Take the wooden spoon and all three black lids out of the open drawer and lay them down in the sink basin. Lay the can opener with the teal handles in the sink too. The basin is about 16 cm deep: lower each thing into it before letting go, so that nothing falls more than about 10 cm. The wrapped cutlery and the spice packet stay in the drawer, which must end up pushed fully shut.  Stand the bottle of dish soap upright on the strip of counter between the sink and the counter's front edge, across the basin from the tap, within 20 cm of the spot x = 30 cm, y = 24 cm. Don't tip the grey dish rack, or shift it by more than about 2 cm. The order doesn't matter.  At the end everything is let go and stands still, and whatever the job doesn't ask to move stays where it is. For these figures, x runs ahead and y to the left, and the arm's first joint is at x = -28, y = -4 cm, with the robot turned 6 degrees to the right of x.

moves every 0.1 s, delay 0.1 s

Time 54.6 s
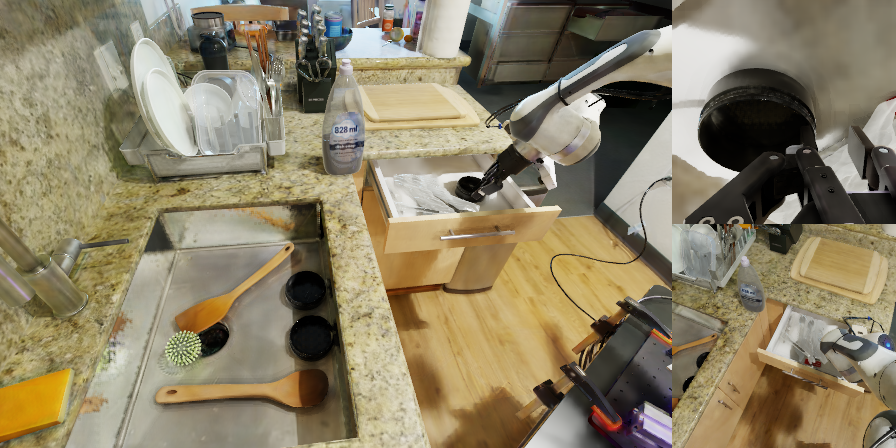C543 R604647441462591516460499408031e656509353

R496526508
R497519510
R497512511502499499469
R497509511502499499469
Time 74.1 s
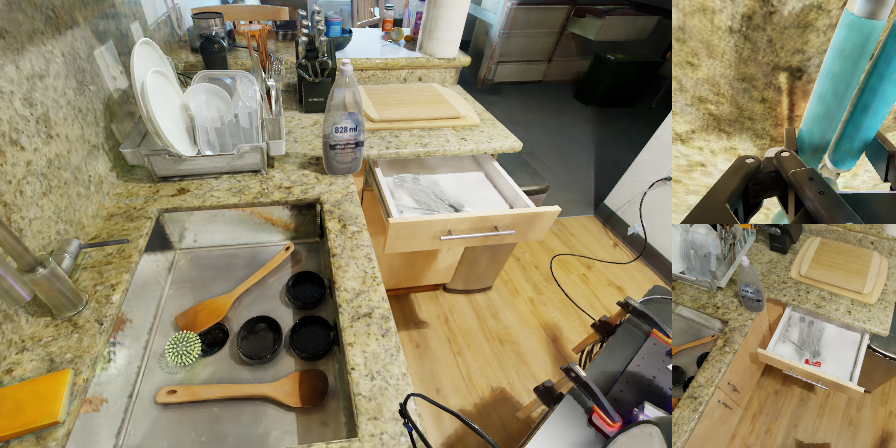C543 R513616225456588482518489402054e616489277

hold
hold
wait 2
R499500517
R496500534498499500490
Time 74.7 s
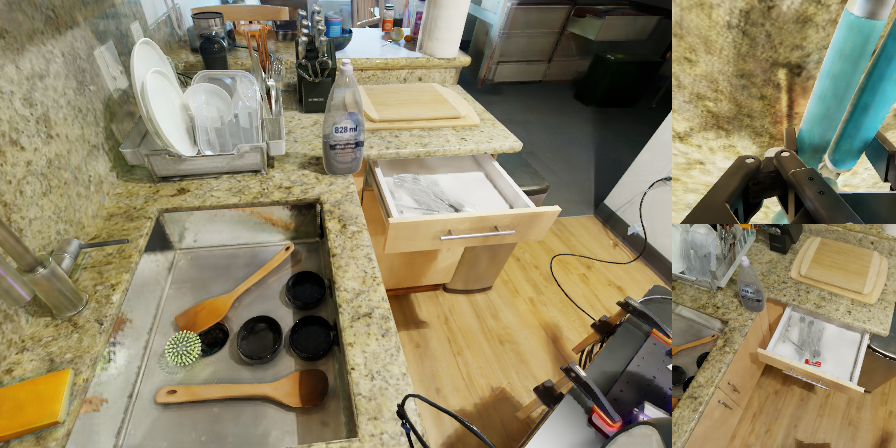C543 R513615225456588482518489402054e616489278

R493500560498498500490
R491500579497497500490
R485500588497496501490
R480500588497495501490
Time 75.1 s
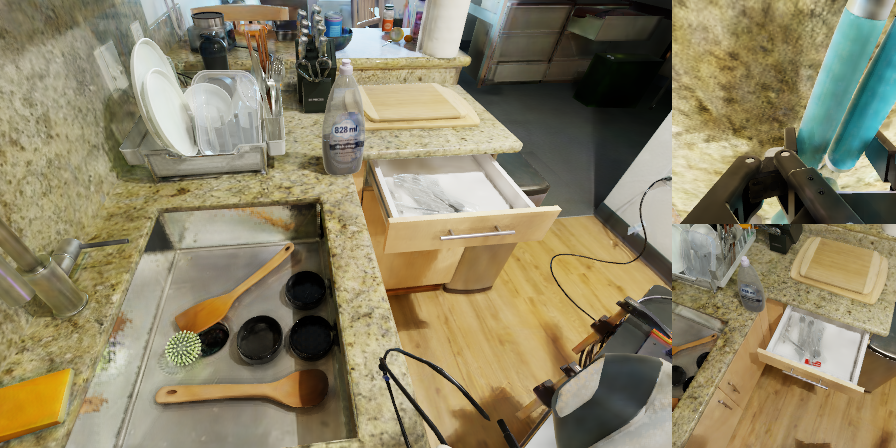C543 R508615244457588480520488403054e615490291

R469500580496495500490
R460501572496494499490
R446500559496494499490
R434499551495494499490
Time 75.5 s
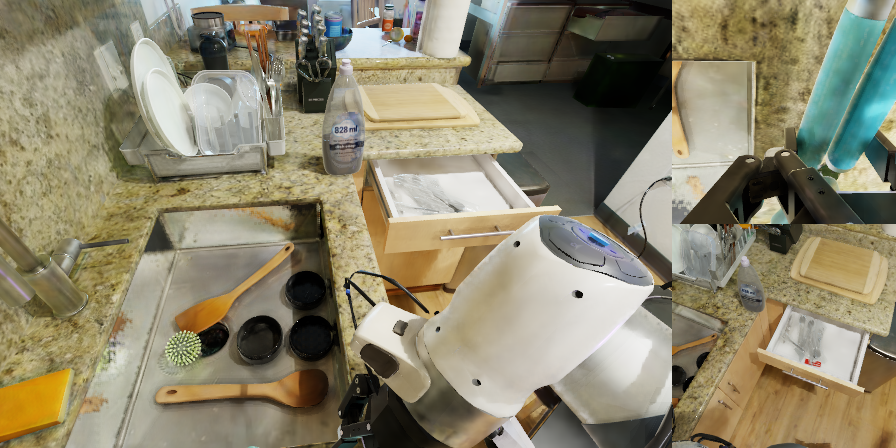C543 R500614269456587478523487404054e614494309

R426500544495494498490
R422501541494494498490
R420504540494494498490
R419508540494494498490
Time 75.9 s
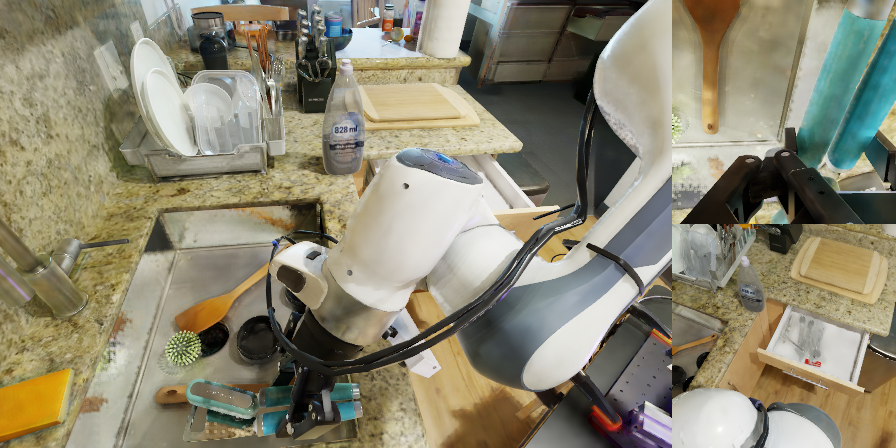C543 R480612286458587474528485405054e608506323

R427531529494494498490
R434554517494494498490
R448578498495494498490
R459594486496495498490
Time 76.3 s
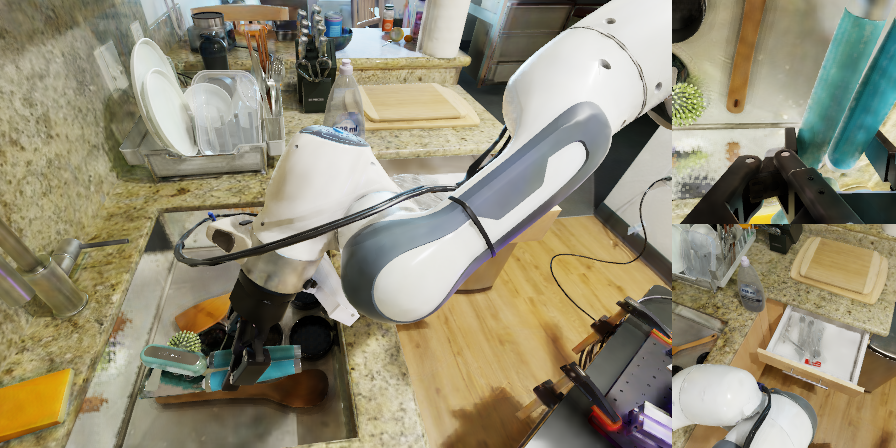C543 R461618298459586468532481407054e598525328

R468594478498496499490
R474586477
R479565482
R482547489
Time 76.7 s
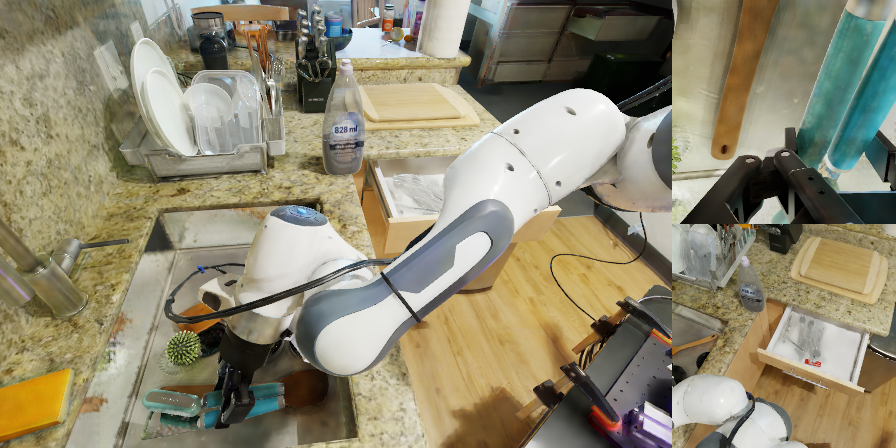C543 R455645293463585463535477409054e589547324

R485533494
R487525498
R490516498
R492509497
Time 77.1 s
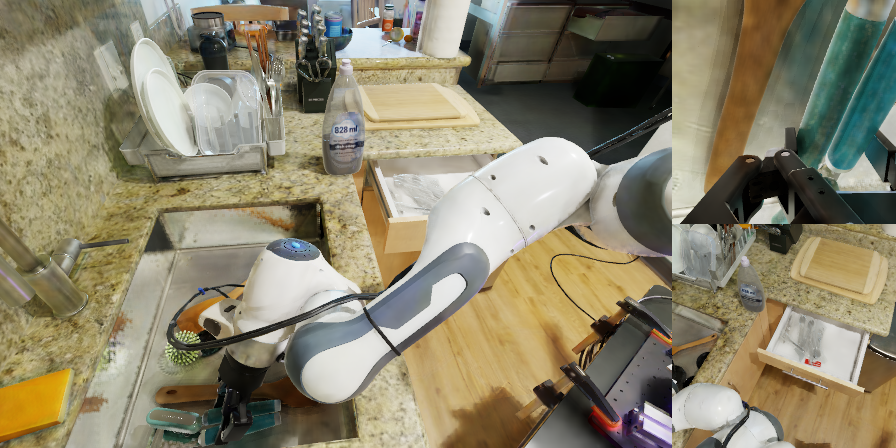C543 R452657292462585463535476409054e586558319

R494504495502500500514
R494501495502500500511
R495500494502499500511
R497501494502499500505
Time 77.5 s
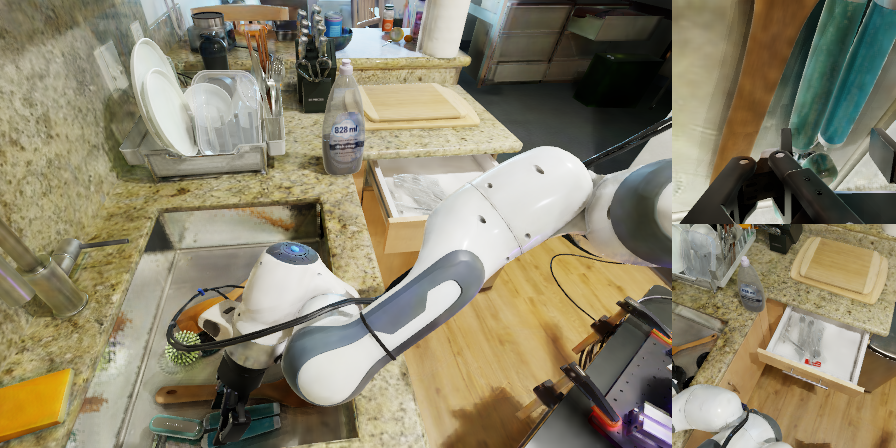C543 R451658292461585464535477409063e586560318

R501504496
R503505499
R504504502
R503502503
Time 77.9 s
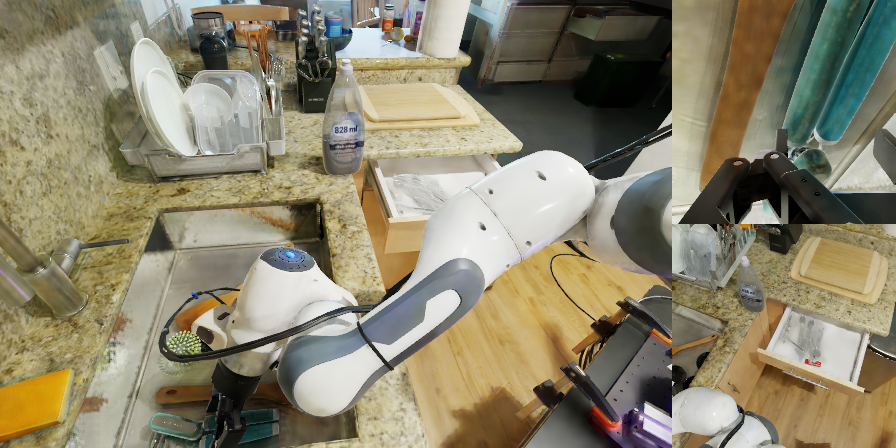C543 R450658290461585465536479409065e585560316

R502501501
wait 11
R502499499
R502500499
hold
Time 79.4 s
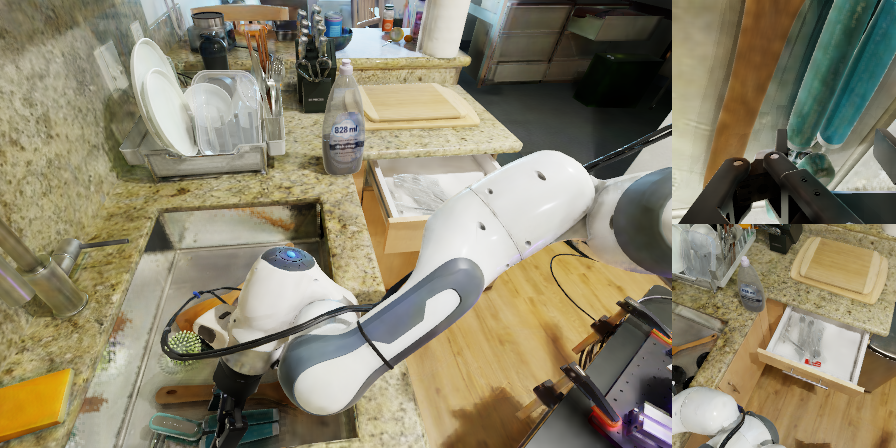C543 R451658291461585465536479409065e585560316

hold
hold
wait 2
R503482504
R507465507
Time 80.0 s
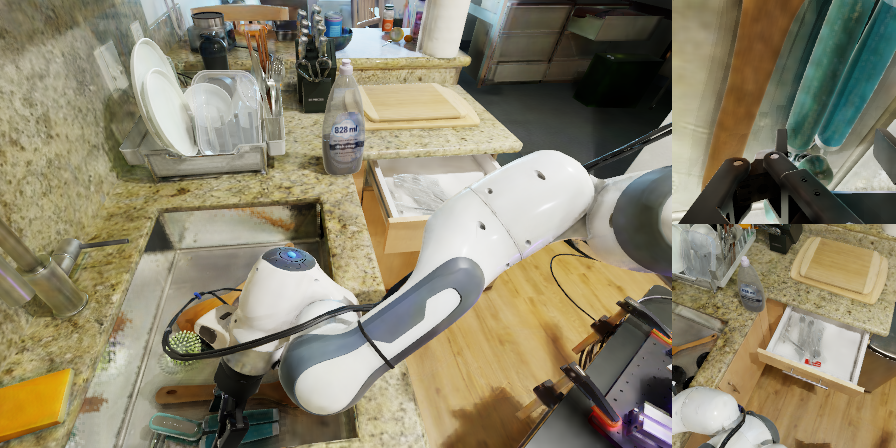C543 R451658290462585464535478409065e585559317

R513440512
R518422516
R524411520503508499500
R530409521504515498500
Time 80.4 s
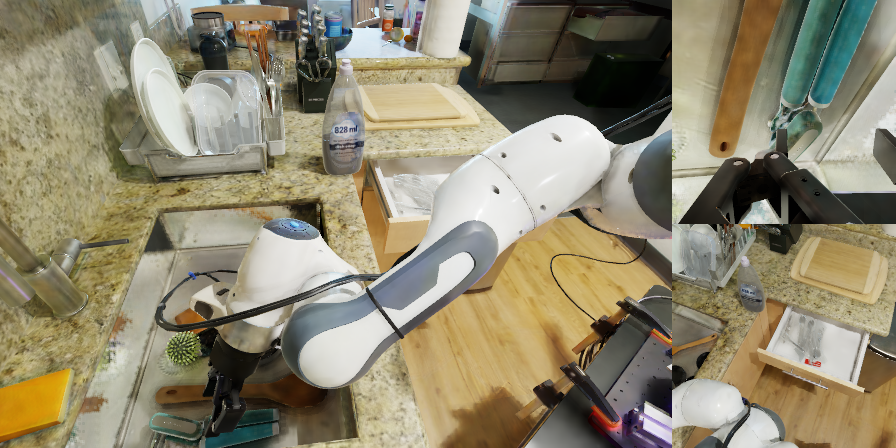C543 R451643293459584464536478409065e588549322

R536413527505521498500
R540419534506524499500
R545430550507526499500
R548438562508527500500
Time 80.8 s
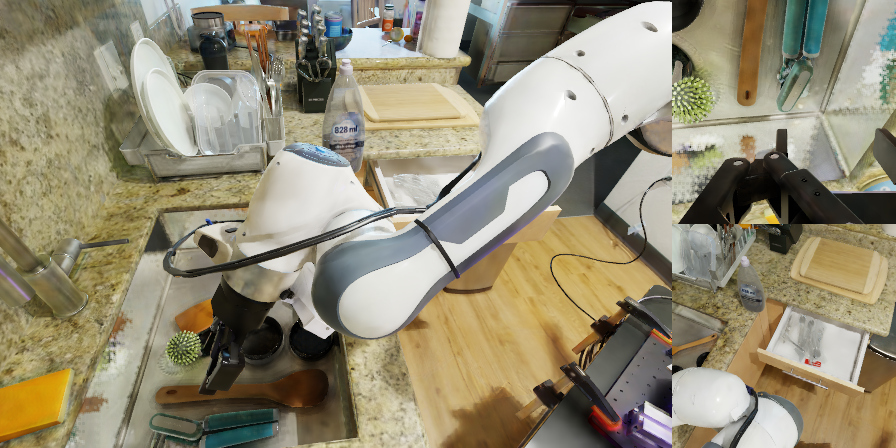C543 R457614302453585475518481404065e598523325

R549446572507527501500
R549450576507526502500
R548453576506526502500
R546453574506526503500
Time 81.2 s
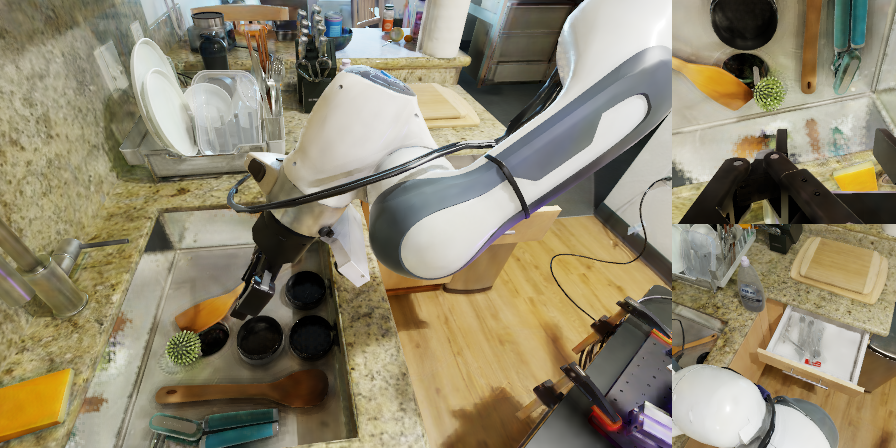C543 R469600324449586492494488401065e609504323

R544452571506525503500
R542450569505525504500
R540449568505525504500
R539449569505525504500
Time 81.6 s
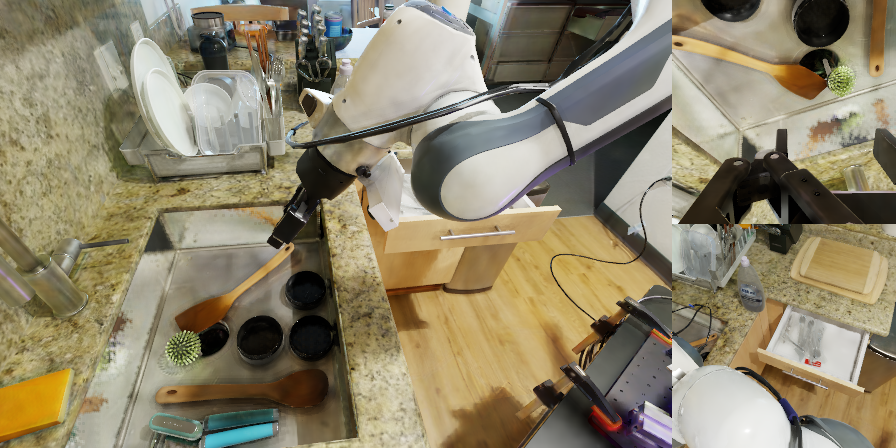C543 R480590345449585507474492404065e618494319

R538449568505524505500
R538450567505524505500
R537451567505524504500
R537451567505523504500
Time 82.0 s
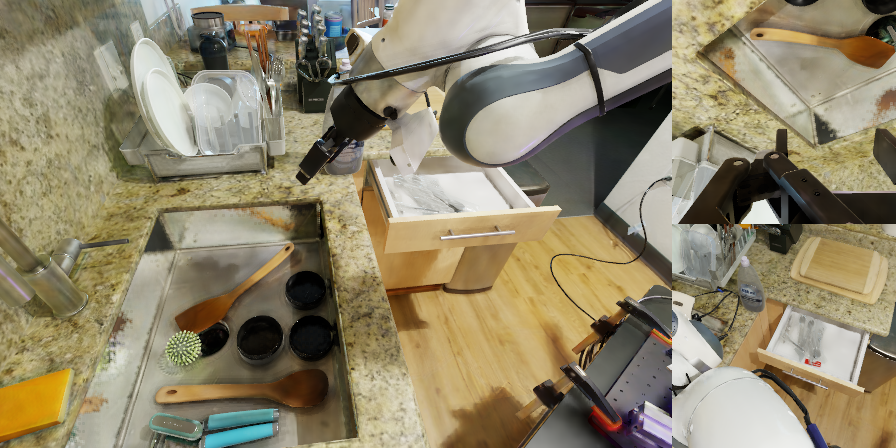C543 R491576368449583524452496412065e626488314

R536452567505523503500
R535452567505523502500
R533451568505523502500
R530450570506523503500
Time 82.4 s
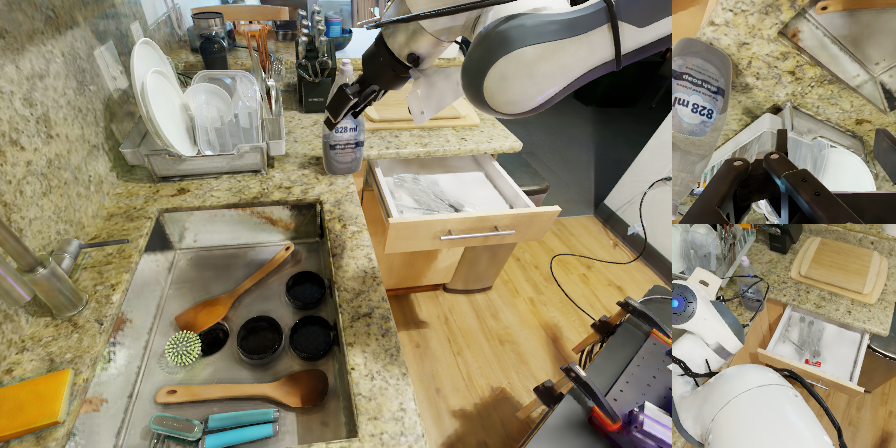C543 R503564389455580538433498425065e631484311

R524452574506523503505
R519455577506524503505
R507463573505522503500
R495470570505520503500
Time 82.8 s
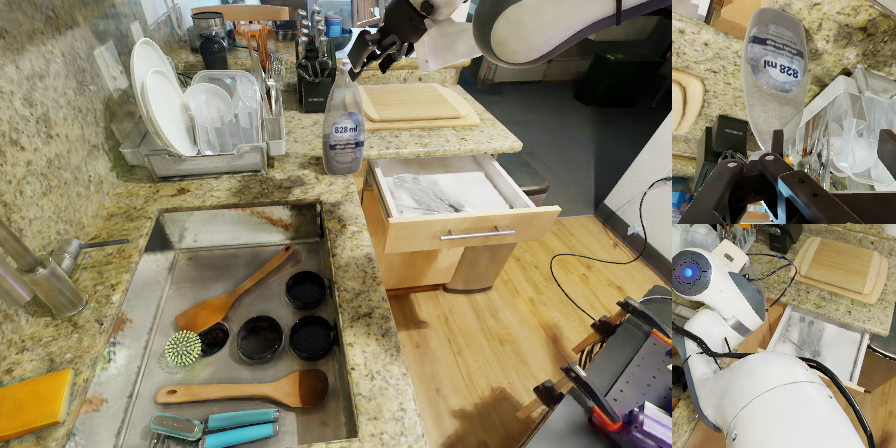C543 R516550414465577553416500445070e633484313

R484483549504513502500
R479493530503507502500
R478498515502503501500
R482497508502502501500
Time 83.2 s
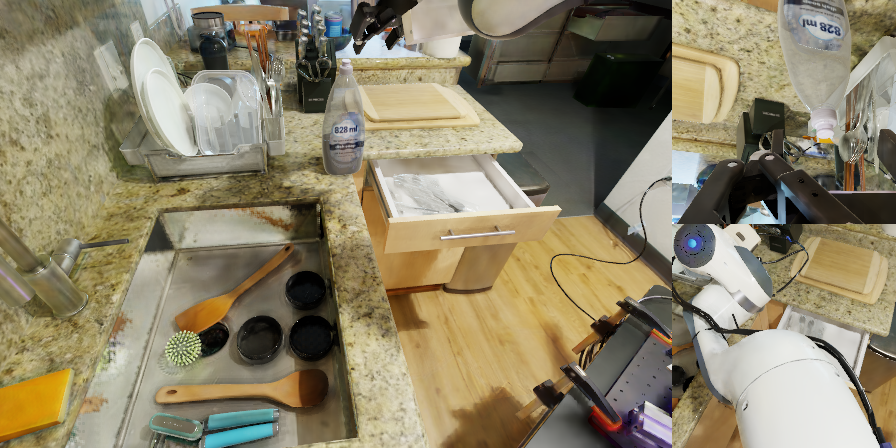C543 R516547425470576558411500454070e630487317

R485495506502502501500
R487493505503502501500
R489494504
R492497503
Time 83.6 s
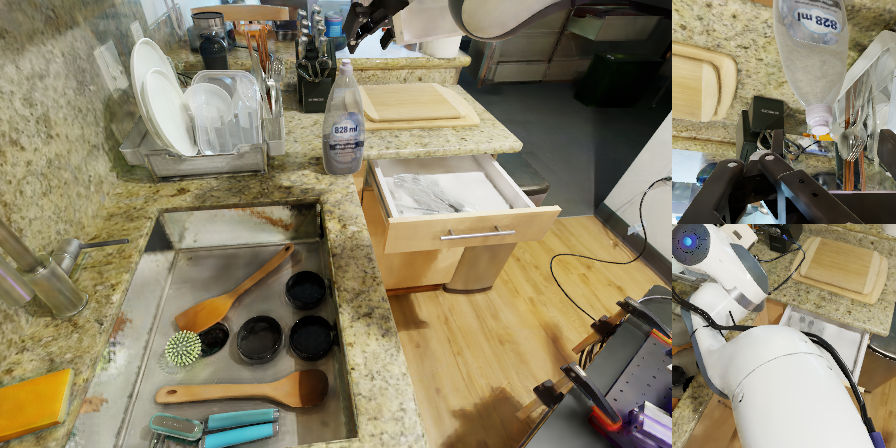C543 R514546425470575559411500455070e628488318

R496499503
R499500502
hold
hold
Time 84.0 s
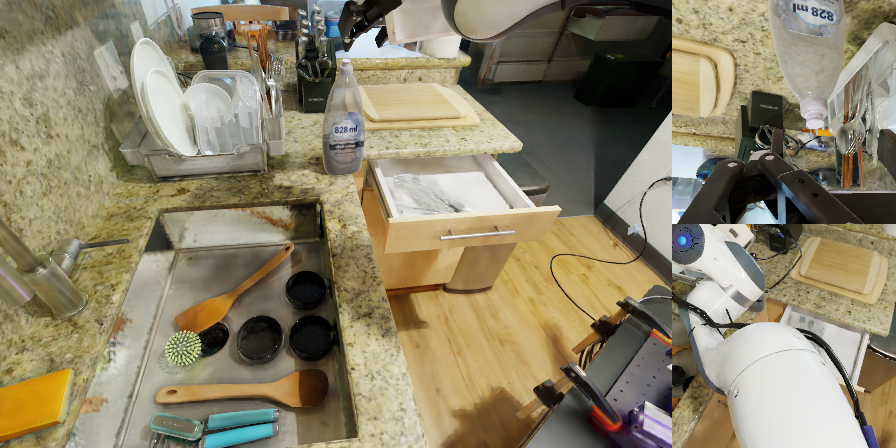C543 R512546426470574560410500455070e627489319

hold
R501499498
R501499498
R501499498
R501500498
R501500498
R501500499
R497510509
R492521520
R487532530
R481540538
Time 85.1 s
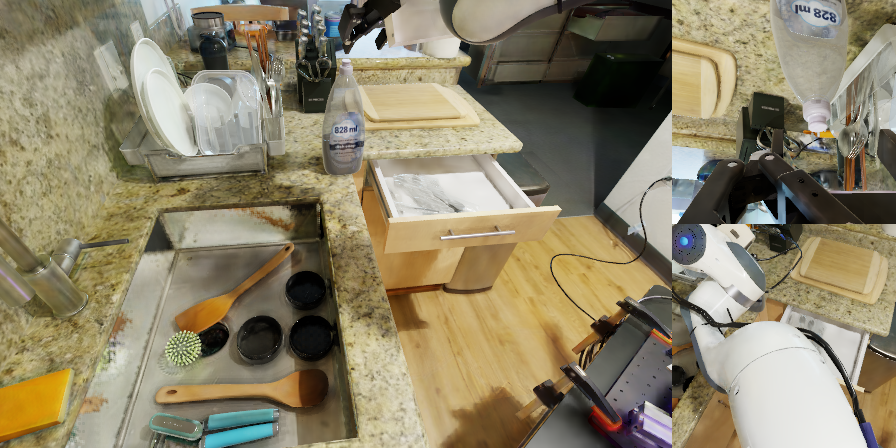C543 R512548428471575560410501456070e626490320

R478538539
R477533536
R479525531501498502500
R482517526502498502500
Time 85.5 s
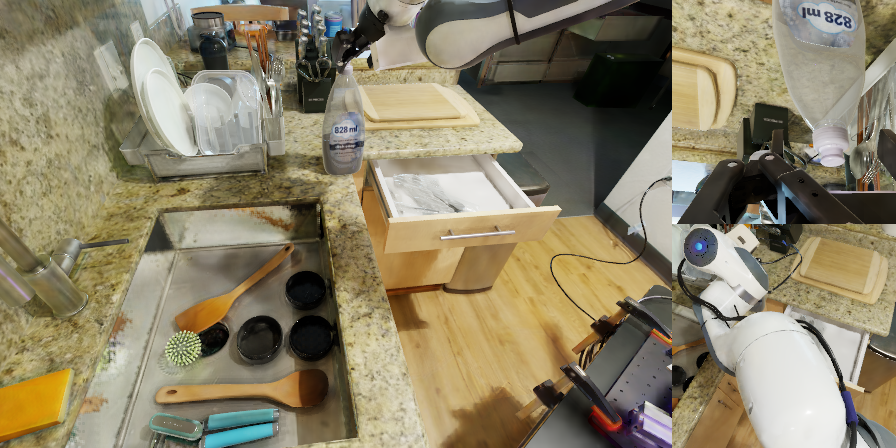C543 R508560436473576559410501457070e620498327

R486509520502498502500
R489503515502498502500
R492500511502497502500
R494498509502497501500
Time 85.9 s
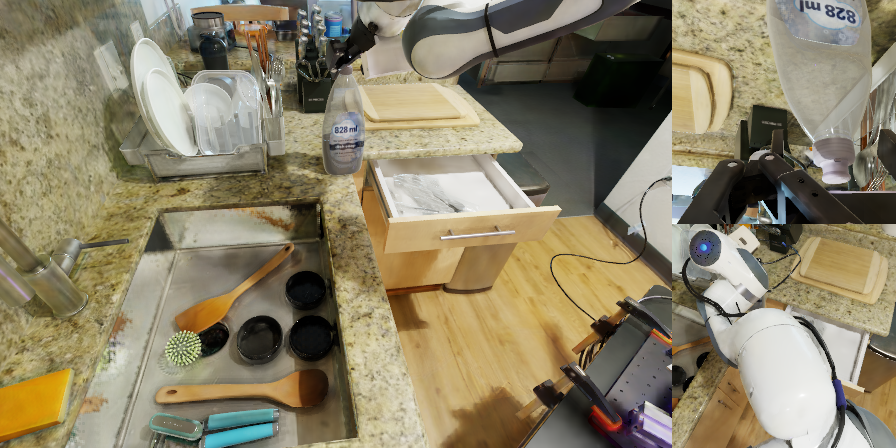C543 R506563439473576559410501457070e617502330

R495499508502497501500
R495500507501497501500
R496501507501497501460
R497502505501498501460
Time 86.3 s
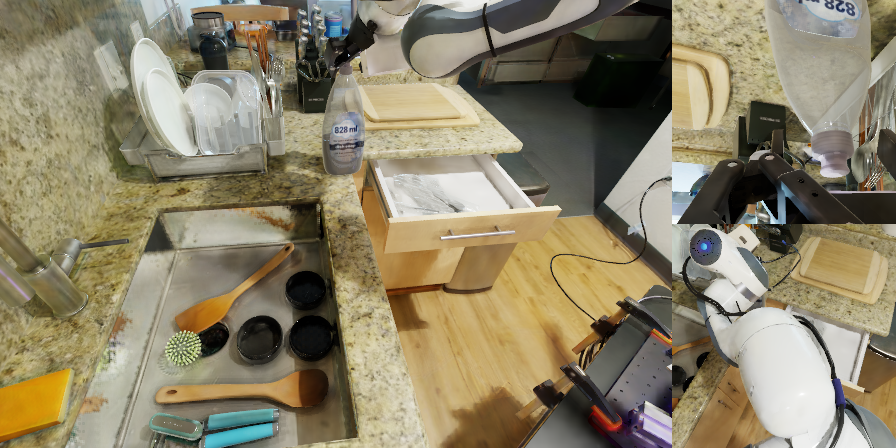C543 R505562440472575560410501456068e617502330

R498501503500499501460
R499500501500500500460
R500499499499500500460
R500499498499500500461
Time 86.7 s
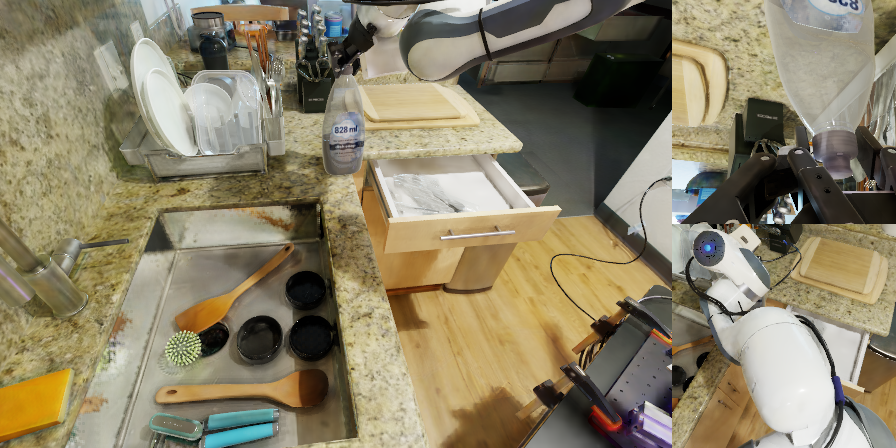C543 R505563442470574560411501455035e616504331

R500500498499500500469
R500500498499500500470
R500500498499500500470
R501500498
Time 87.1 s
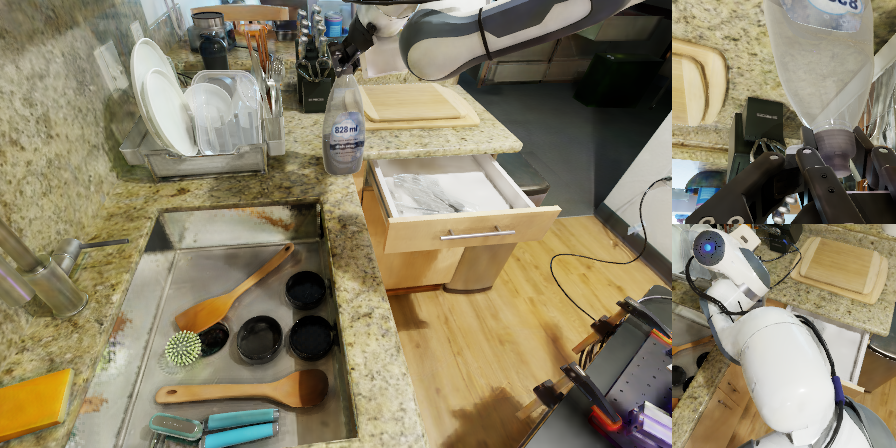C543 R505563442470574560411501455031e616504331

hold
hold
hold
R501491498
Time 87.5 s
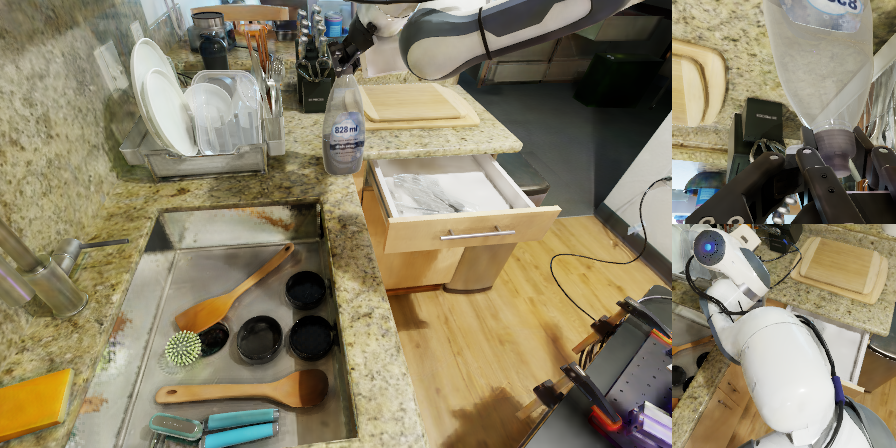C543 R505563442470574560411500455031e616504331

R500482499
R500474499
R501466500
R502470501
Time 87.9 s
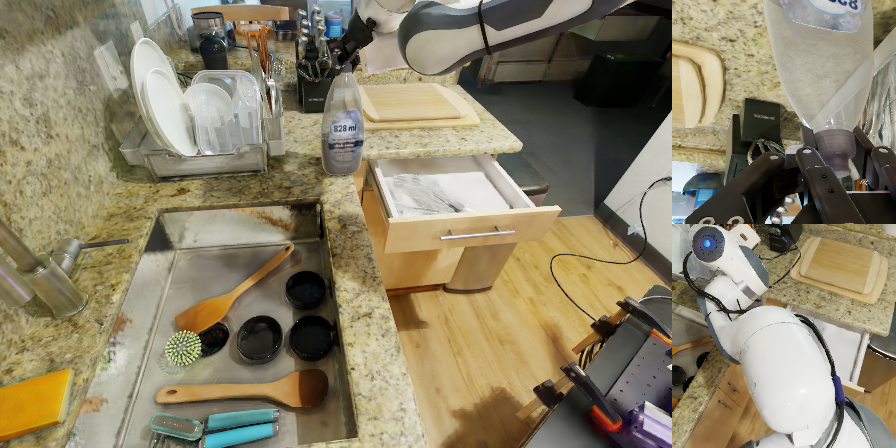C543 R504561441470575559411499455031e616504331

R504477501
R505484501
R505489500
R505490500
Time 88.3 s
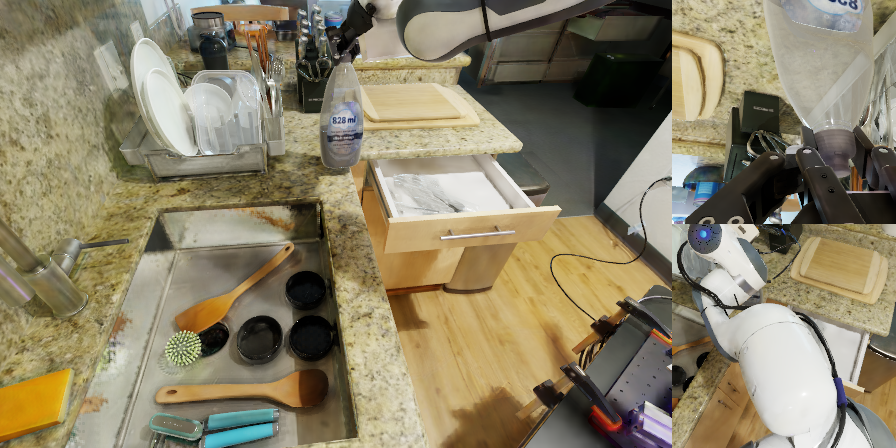C543 R503557441469575559411499455031e617503331

R505490500
R504490500
R504492500
R502495499
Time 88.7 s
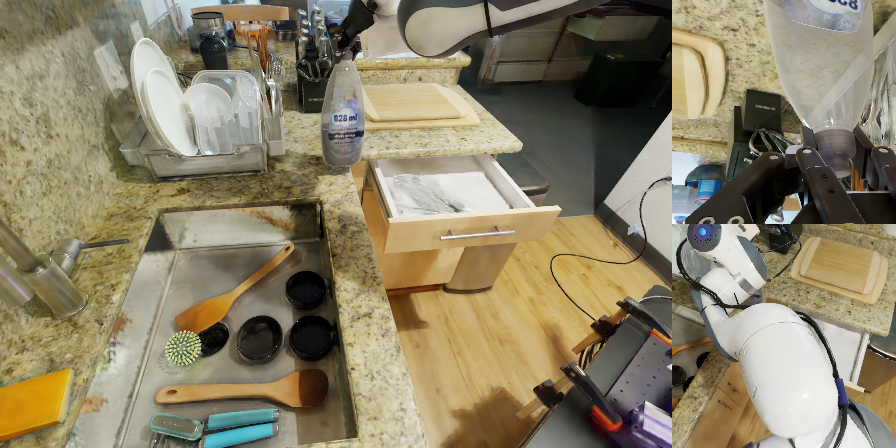C543 R504555442470575559411500455031e617503331

R501499499
hold
R500503500
R500503500
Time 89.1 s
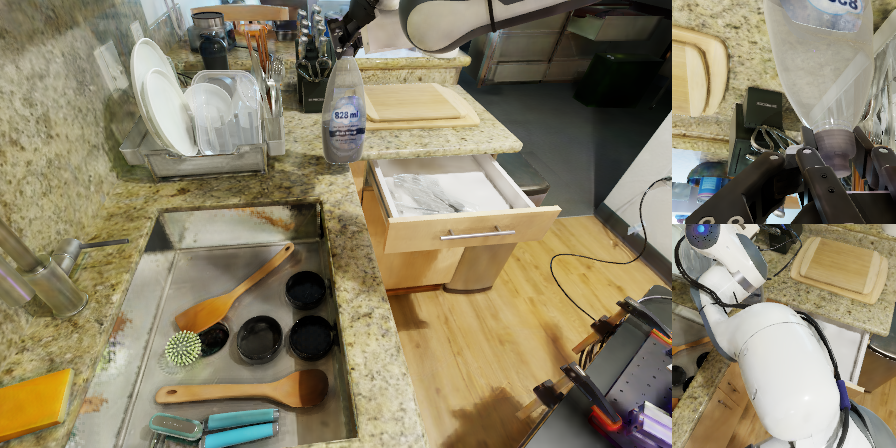C543 R505554441470575559411500455031e617502330

R500503500
R500502500
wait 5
R500500486501494500490
R500500471501489500490
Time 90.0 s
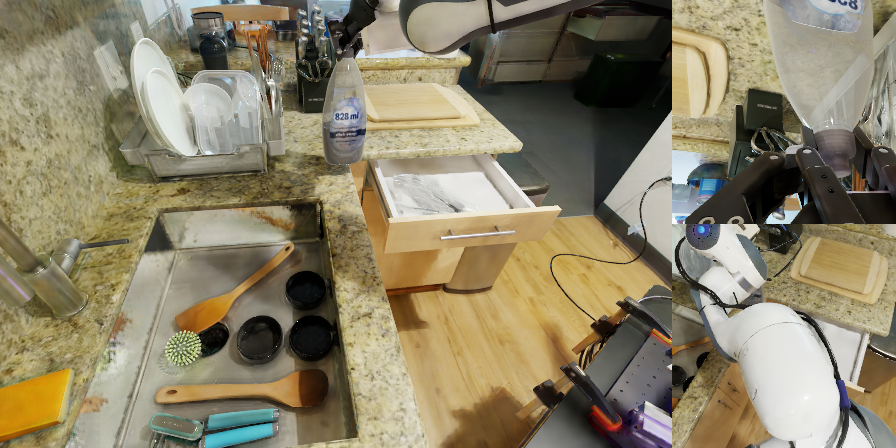C543 R505554441470575559411500455031e618502330

R501499453500482501490
R505497439500477501490
R510496430499475501490
R513496426499474500490
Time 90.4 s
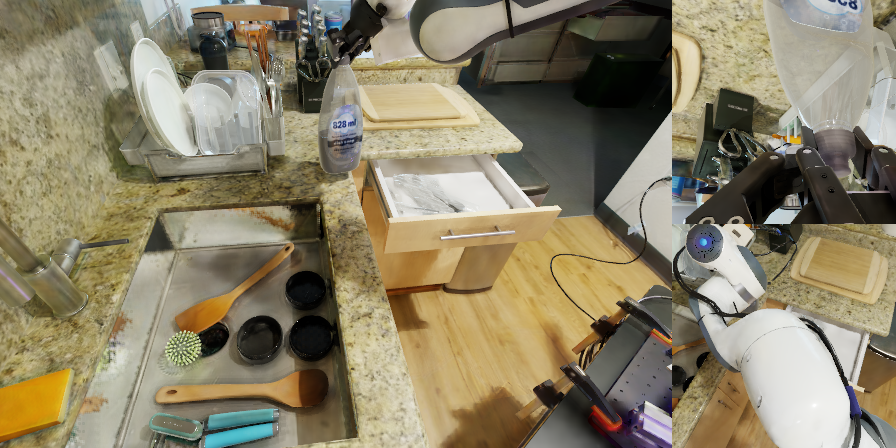C543 R502555430460574554420501440031e622497327

R515497424500474500490
R516497424500474500490
R516498426500474501490
R516498428501474501490
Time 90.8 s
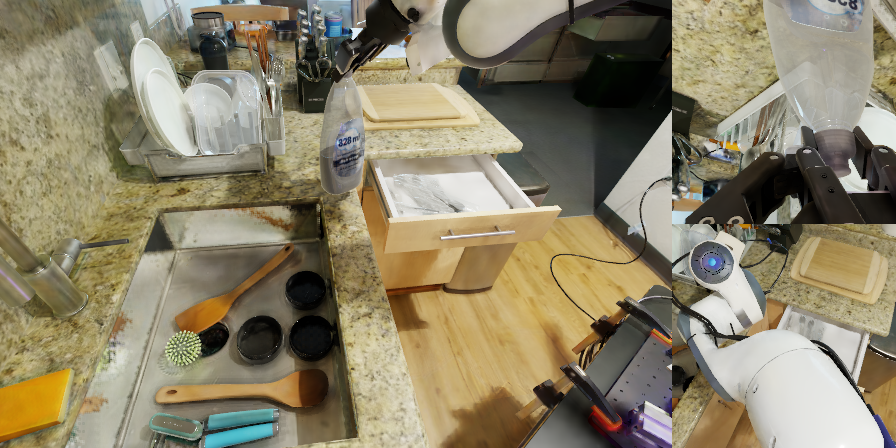C543 R502555409447575539440499420031e631488320

R515497431502475501490
R515497434502476501490
R514496436503476501490
R513496438503476501490
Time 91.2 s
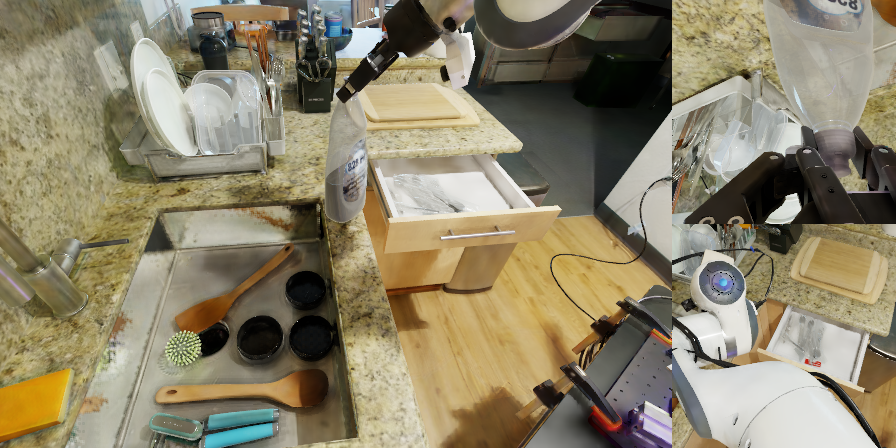C543 R503555387438575521465498406031e639482312

R513496444503479500490
R513496449502482500490
R511494456502489500490
R510493462501495500490
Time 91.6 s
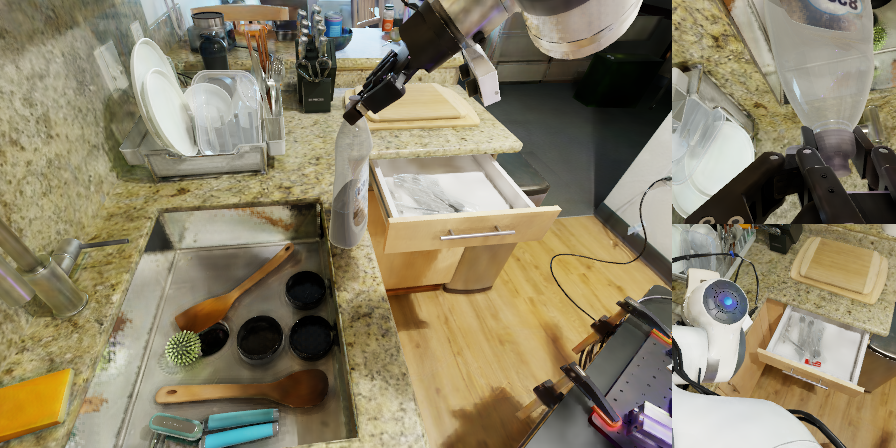C543 R505555368434574507488499401031e641478303

R509497469
R508501475
R507506485
R505510493
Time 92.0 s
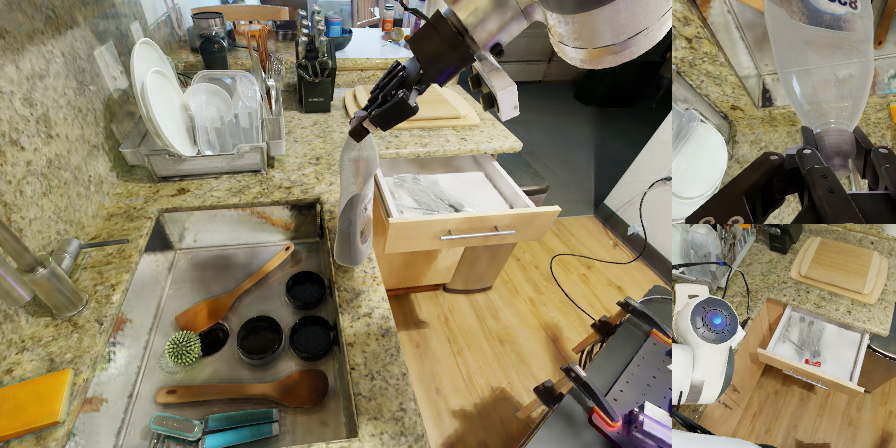C543 R507557357435575505493500400031e642477294

R502511500500502502490
R500510504500503503490
R497507506500503503490
R495506505500503504490
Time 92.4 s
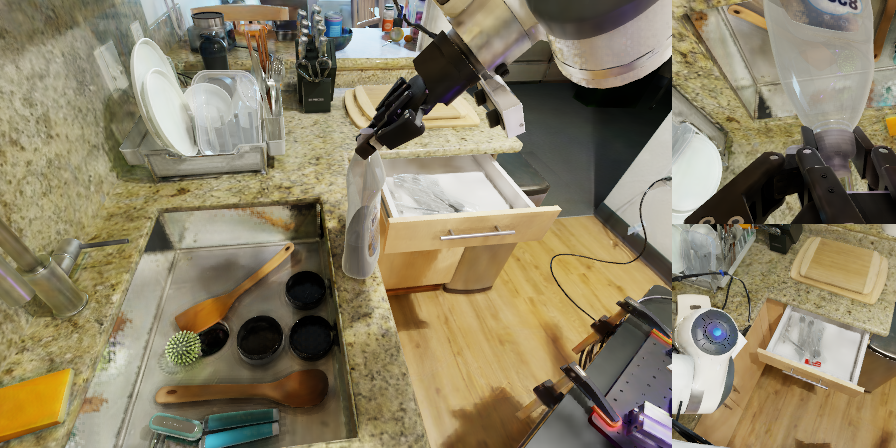C543 R509562356436577505493500400031e642477293

R493502505500502504490
R493500504500502504490
R494500504499502503490
R494500504499502503490
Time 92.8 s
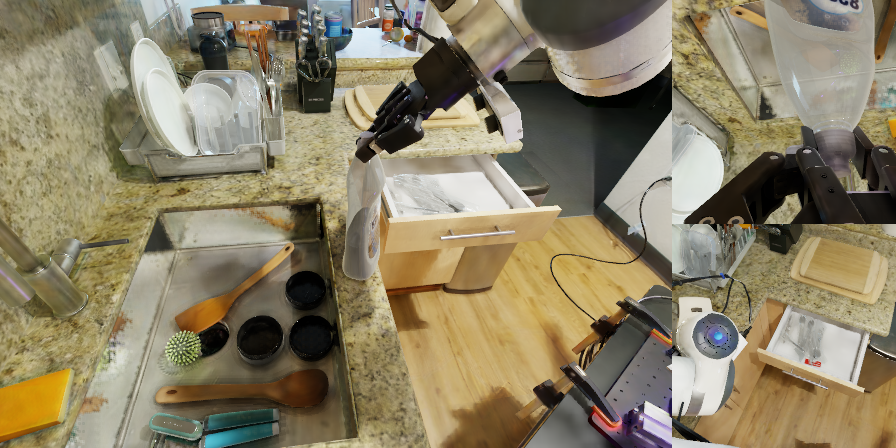C543 R509563356436576506492501400031e642477293

R494500504499502503490
R494500504499502503490
R495500503499502503490
R496500502
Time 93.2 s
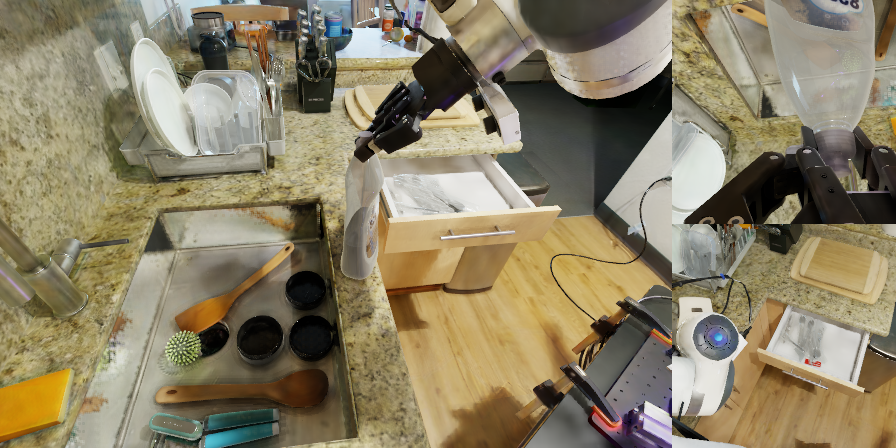C543 R508563357435575507491501400031e642477294

R497500501
hold
hold
hold
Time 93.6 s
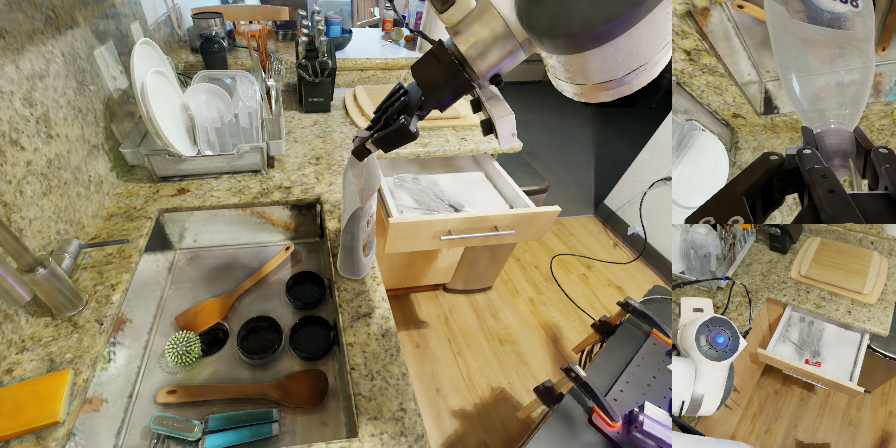C543 R507563357434574507490501400031e642477295

hold
hold
hold
hold
R501500500500500500540
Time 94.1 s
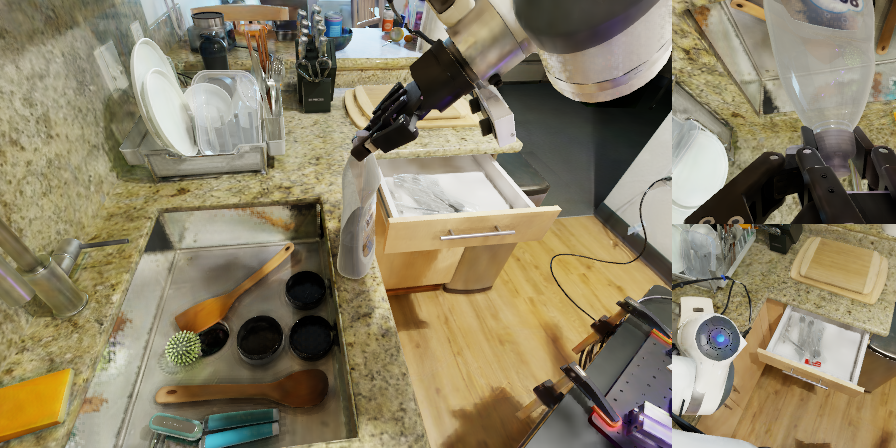C543 R507563357433574507490500400031e642477296

R501500500500500500540
R501500500500500500539
R501499500500500500531
R501499500500500500523
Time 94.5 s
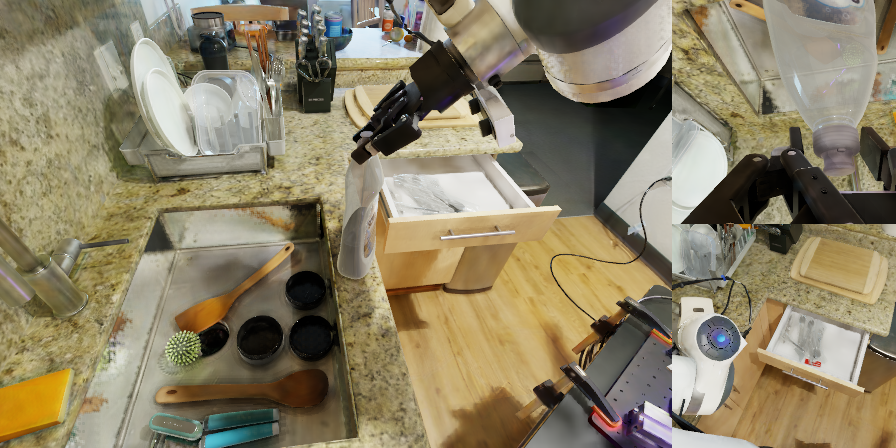C543 R507563357433574506491500400056e642477296

R501499500500500499514
R501499500500500499506
hold
hold
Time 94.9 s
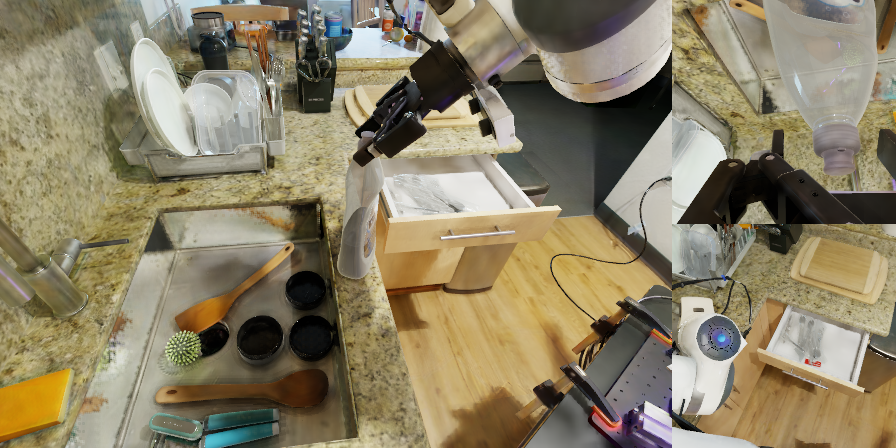C543 R507563357433574506491500400070e642477296

hold
hold
hold
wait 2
R513486498
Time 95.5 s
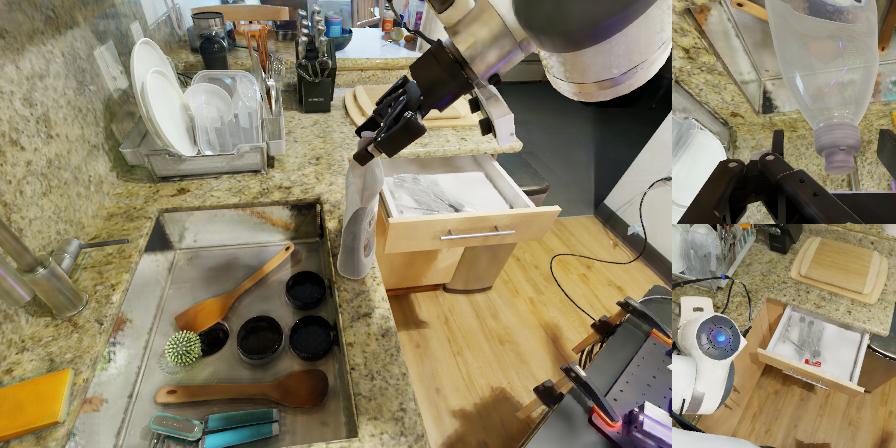C543 R507563357433574506491501400070e642477294

R526472497
R544466500499503498500
R559465502501505496500
R571497509500511490490
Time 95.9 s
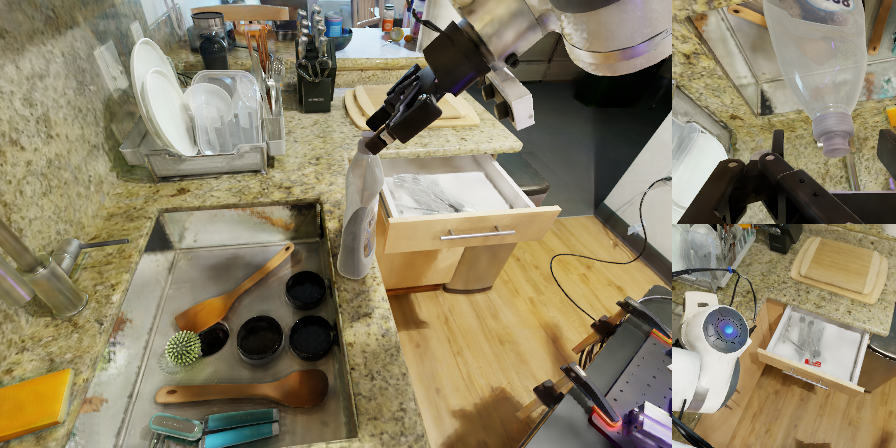C543 R513557358435576504490496401070e644477288

R577530515498516485490
R580558520495520481485
R580573525494521479492
R578576528493522478487
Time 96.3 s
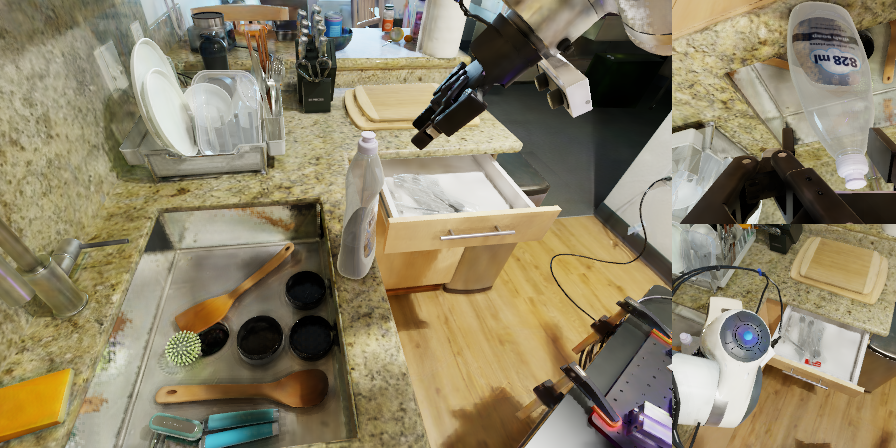C543 R535565363449585510474496404052e646477275

R575575528493522478492
R571574526493522479487
R567575524492521480492
R563577522492523483487
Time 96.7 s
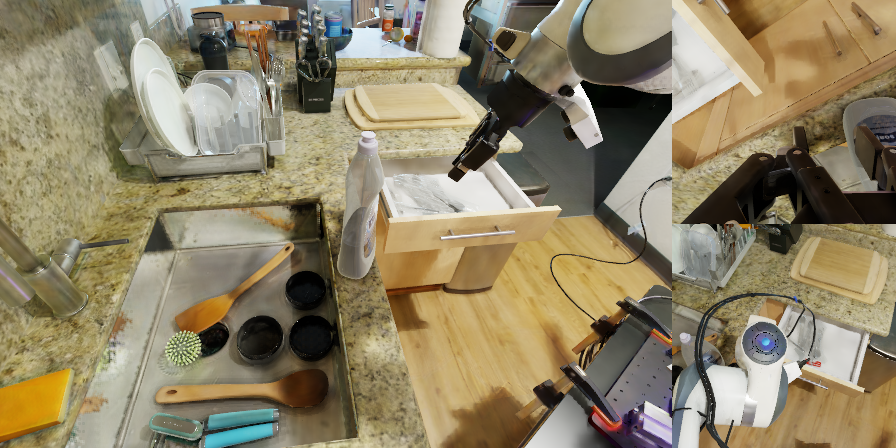C543 R558586372473595513452498412036e643477279

R559578521492525486493
R554580520493530492487
R546577517494531497493
R526560509495525503495
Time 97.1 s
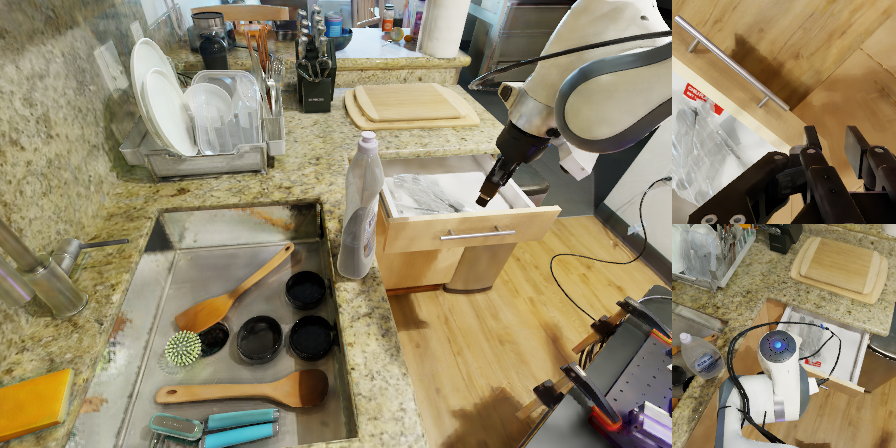C543 R578605378493599513432505427023e643477291

R520560505494525506493
R506544500495519507492
R515554501495523506495
R514568501495528505492
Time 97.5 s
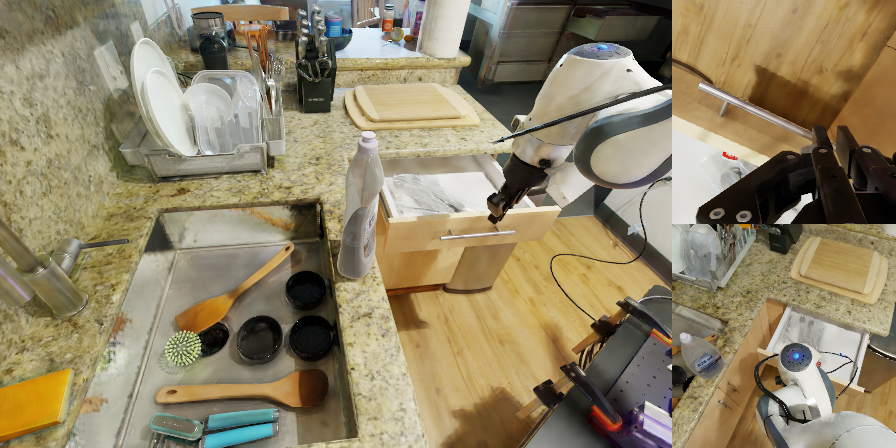C543 R589620382498599511416504446013e651479312

R516582503495534503492
R506585502494532503489
R495582503494530503495
R486557503495519504500
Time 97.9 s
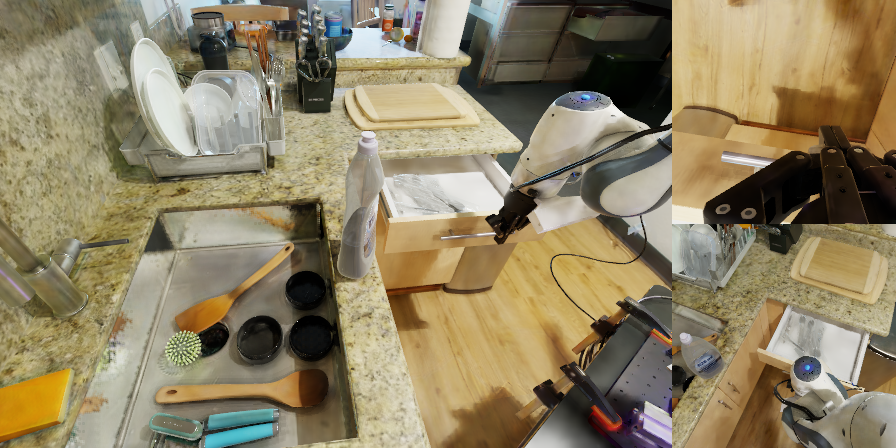C543 R599640384502600508403504475002e652487329

R482535503497511504500
R481515502499504504500
R484504501501502504500
R485500499501500503500
